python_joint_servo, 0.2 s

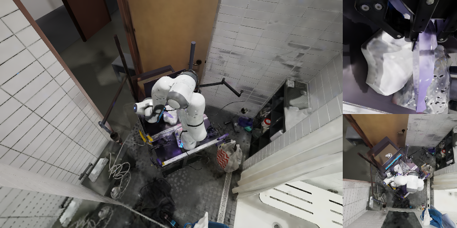R joints -87 2 -55 -152 -41 117 48, 313 69 130, 6 -73 -69, 32 -64 70, 17. Camera -405 338 1276, 50 -22 -84, -42 -91 0
arm.servo_j([-1.521, 0.033, -0.962, -2.656, -0.708, 2.044, 0.832])
arm.gripper.move(0.017)

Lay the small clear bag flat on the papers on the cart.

arm.servo_j([-1.576, 0.196, -0.982, -2.640, -0.758, 2.180, 0.795])
arm.gripper.move(0.000)
